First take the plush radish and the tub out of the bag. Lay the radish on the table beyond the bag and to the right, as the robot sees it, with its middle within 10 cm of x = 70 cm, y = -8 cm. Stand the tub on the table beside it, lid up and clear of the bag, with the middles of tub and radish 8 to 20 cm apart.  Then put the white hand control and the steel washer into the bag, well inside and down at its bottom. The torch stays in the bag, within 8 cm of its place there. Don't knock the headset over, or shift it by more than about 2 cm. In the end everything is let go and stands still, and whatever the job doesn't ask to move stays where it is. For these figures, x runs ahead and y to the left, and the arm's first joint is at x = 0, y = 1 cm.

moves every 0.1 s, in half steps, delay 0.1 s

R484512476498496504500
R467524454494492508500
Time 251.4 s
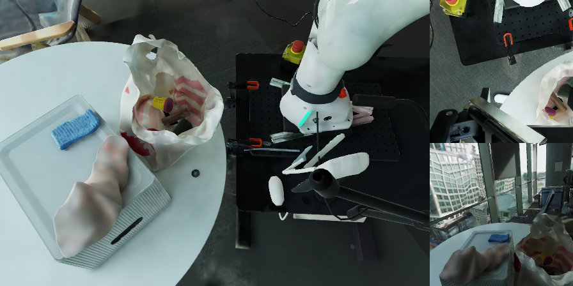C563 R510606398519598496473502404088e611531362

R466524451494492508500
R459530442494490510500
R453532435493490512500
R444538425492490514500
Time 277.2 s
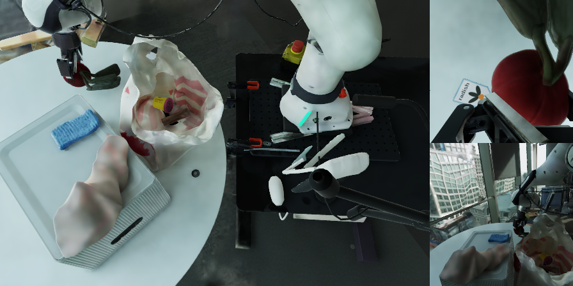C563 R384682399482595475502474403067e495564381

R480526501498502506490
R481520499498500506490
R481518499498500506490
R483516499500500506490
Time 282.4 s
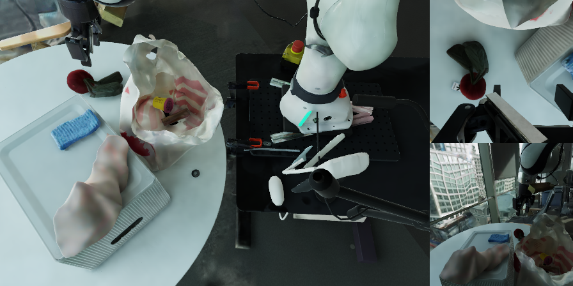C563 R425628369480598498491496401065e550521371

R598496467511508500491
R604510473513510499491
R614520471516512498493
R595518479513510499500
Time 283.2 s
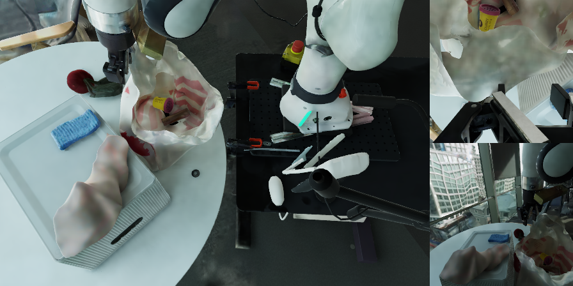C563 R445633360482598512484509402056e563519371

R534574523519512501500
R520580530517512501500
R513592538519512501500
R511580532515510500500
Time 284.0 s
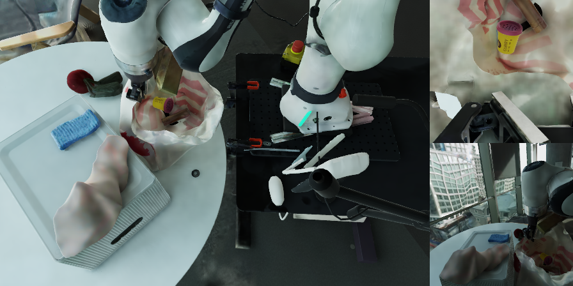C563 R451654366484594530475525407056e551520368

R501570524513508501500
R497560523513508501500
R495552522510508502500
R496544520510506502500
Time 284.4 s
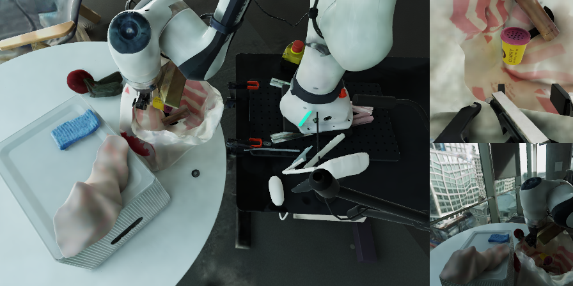C563 R451664369486592536472531409056e542523367

R496538520508506501500
R499532519507504503500
R499526519507504503500
R499524519507504503500
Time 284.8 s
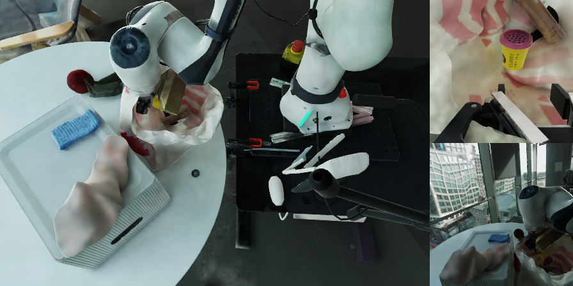C563 R451670370488591538470534411056e536525367

R499522519507504503500
R501522520507504503500
R501518518506502502500
R503512514
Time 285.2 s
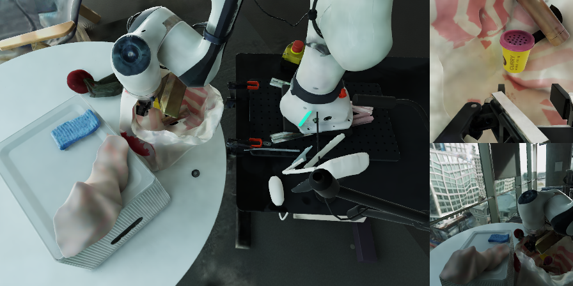C563 R451673371488591540469535411056e534526366

R501506513
R500502511
R502500512
R503502510
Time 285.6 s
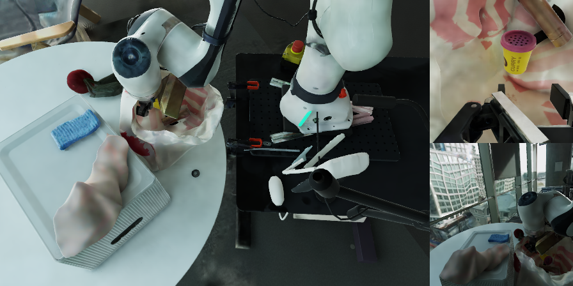C563 R451673372488590541469536412056e532527366

R504502506
R504502500
R505502498
R504500495
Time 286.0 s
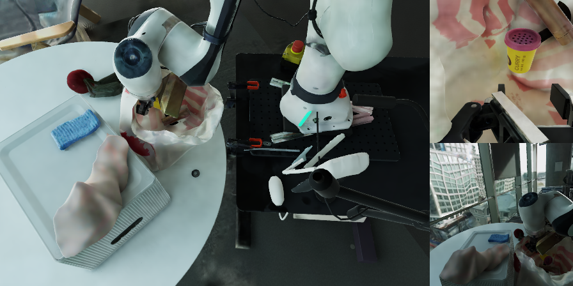C563 R450674373487590542468537412056e532527367

R503500497
R503500499
R504498500
R502498501
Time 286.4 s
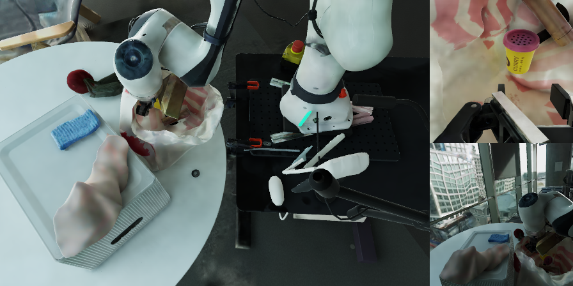C563 R451674373487590542469537412056e532527366

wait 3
R507524509
R509548519
R509550519
R511560520
R507560516
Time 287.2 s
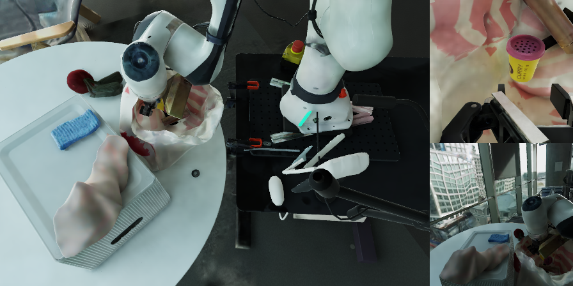C563 R453678375487590542469536412056e530528367

R505556515
R500542511
R496536509
R490532509
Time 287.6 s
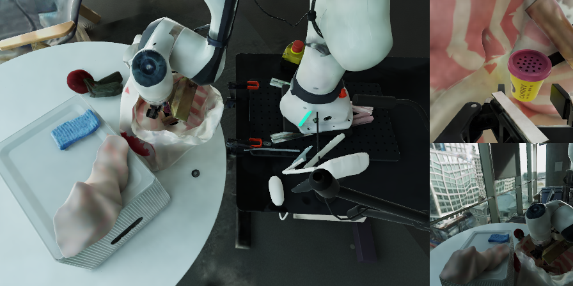C563 R455685377487590542469536412056e525531367

R488530508
R488530508
R489528506
R491528507
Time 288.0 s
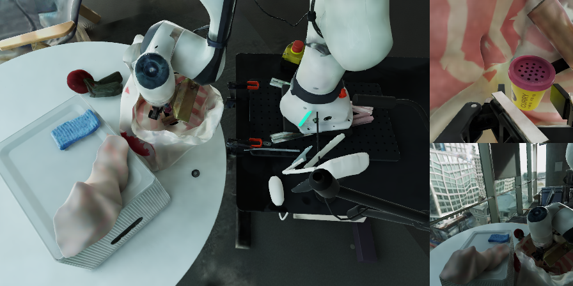C563 R456688379487590542469536412056e523532367

R491528507
R489524506
R488518504
R486512503
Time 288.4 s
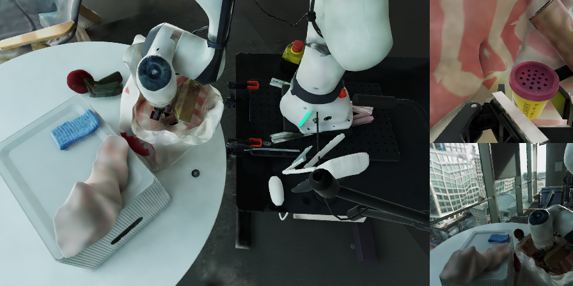C563 R457691379488590542469536412056e521534367

R485508500
R485508500
R485508500
R489508500
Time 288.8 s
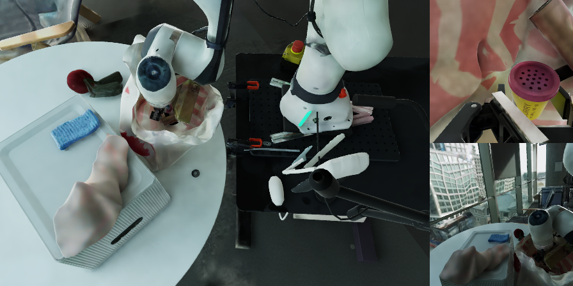C563 R456691380487590542469536412056e520534367

R494506500
R496504498
hold
hold
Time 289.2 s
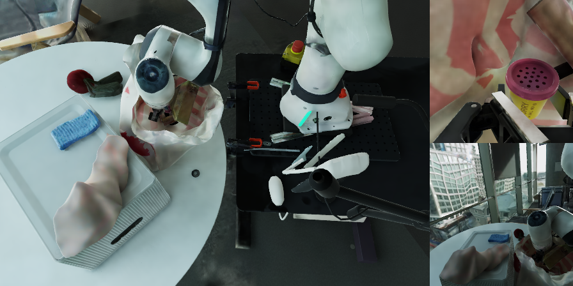C563 R455692380487590542469536412056e519535367

hold
hold
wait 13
R502498501500500500460
R502498501500500500460
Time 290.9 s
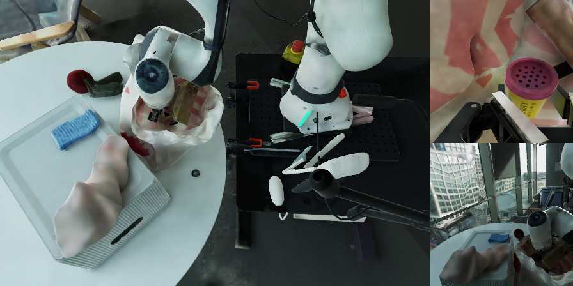C563 R455693380487590542469536412055e518535367

R502498501500500500460
R502498501500500500460
R502498501500500500460
R502498501500500500460
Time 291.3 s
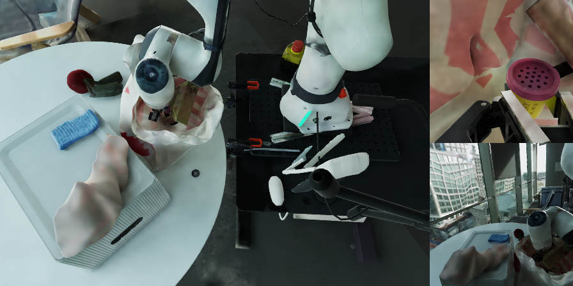C563 R455693379487590542469536412041e518535367

R502498501500500500460
hold
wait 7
R499470487
R498438473
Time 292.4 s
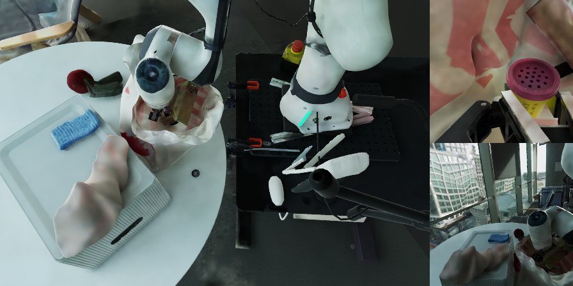C563 R455692379487590542469536412041e520534367

R499392471
R504356480
R510336491499504497490
R517332501495508496490
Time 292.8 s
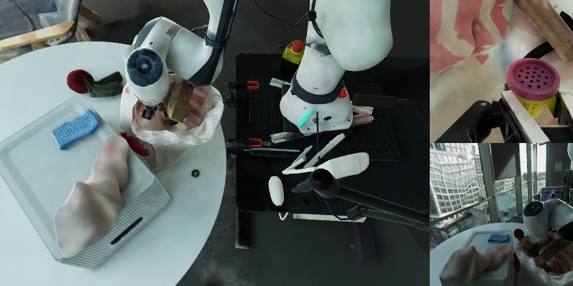C563 R452679374486590541467534412041e529529367

R522342505484520496490
R523356507476528496490
R522368505467534495490
R521374502465536496490
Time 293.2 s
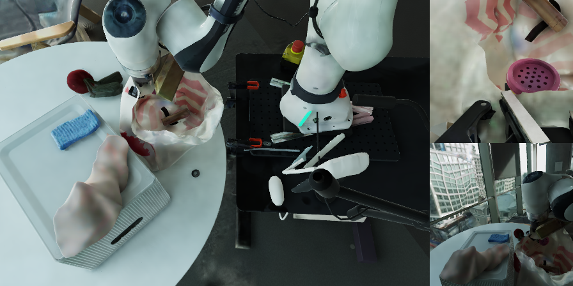C563 R452656374489593534457527414041e549521369

R517378501463536496490
R511380500460536497490
R500388504460536497490
R494396510458536496490
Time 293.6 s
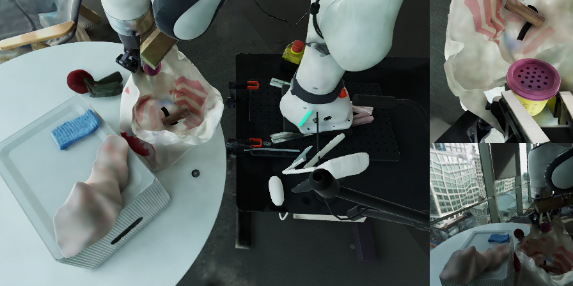C563 R454638375493598519440511421041e563519371

R483410519458536496490
R477422525458536496490
R472440527456536497490
R469456528456536497490
